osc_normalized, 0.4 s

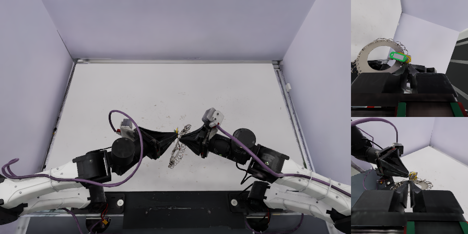R 142 -21 299, 45 89 -9, 88 -46 -12, 2. L 150 18 304, 71 -66 -23, 32 2 95, 3. Camera -172 9 946, 52 0 -86, -1 -100 0

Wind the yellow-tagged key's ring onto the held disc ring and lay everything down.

[0.010, 0.011, 0.008, -0.131, 0.069, 0.009, 1.00, 0.004, 0.004, 0.001, 0.000, 0.000, 0.000, 1.00]
